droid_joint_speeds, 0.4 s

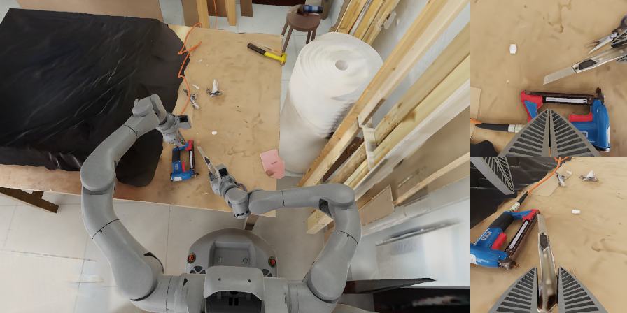R joints 23 -34 -107 -124 106 -4 -63, 490 104 75, 60 35 -71, 45 -89 -6, 30. L joints -50 45 115 -72 -37 31 -64, 606 258 124, 5 -20 -98, -97 -23 0, 0. Camera 44 10 1276, 41 0 -91, 5 -100 2

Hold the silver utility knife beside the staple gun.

[0.45, 1.62, -0.68, 0.47, 1.42, 1.63, 0.01, 0.80, -0.10, -0.05, 0.18, 0.03, -0.14, -0.06, 0.06, 1.00]
